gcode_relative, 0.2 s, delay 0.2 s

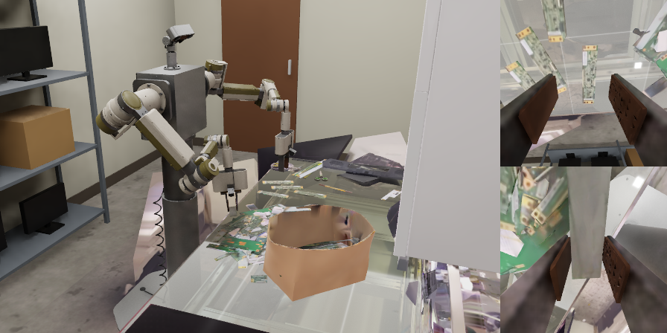R 242 29 42, 11 -5 -99, -90 -42 -8, 30. L 383 331 145, -2 0 -100, -8 -100 0, 50. Camera 950 -1676 906, -32 88 -34, 94 34 0

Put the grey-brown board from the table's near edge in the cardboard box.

T1 G91 G1 X44.7 Y-28.5 Z5.2 A-3.5 B0.4 C1.0 S17.0
T2 G91 G1 X0.0 Y0.0 Z0.0 A0.0 B0.0 C0.0 S50.3
